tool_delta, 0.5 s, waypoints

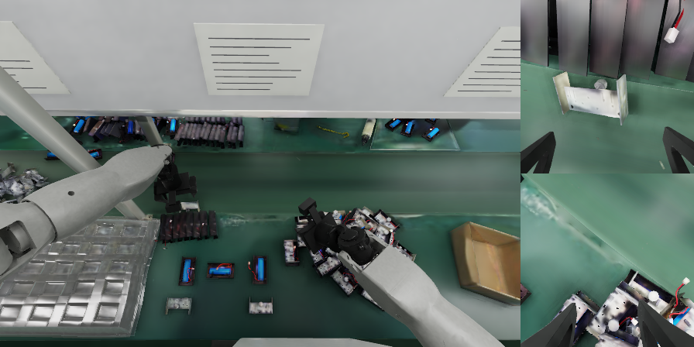R 139 745 245, -41 77 49, 77 0 64, 48. L -270 825 372, 3 99 -12, -98 0 -22, 89. Base. Head 0 60. Camera 878, 1 87 49, 100 -1 0

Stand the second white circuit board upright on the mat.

R500500500500500500502 L504490532500501500501 B500500500
